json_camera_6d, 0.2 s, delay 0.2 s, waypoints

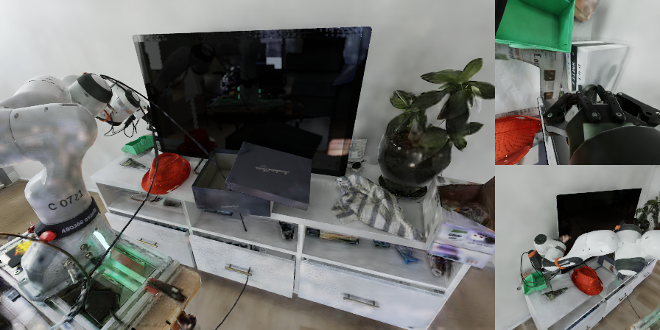R -478 -208 1433, 47 50 73, 25 -86 44, 41. Camera 695, -6 -84 -54
{"arm": {"position": [-0.478, -0.208, 1.433], "rotation": [-0.847, 0.021, 0.530, 0.251, -0.865, 0.435], "gripper": 0.041}}

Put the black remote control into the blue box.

{"arm": {"position": [-0.480, -0.205, 1.428], "rotation": [-0.851, 0.042, 0.523, 0.242, -0.852, 0.464], "gripper": 0.042}}
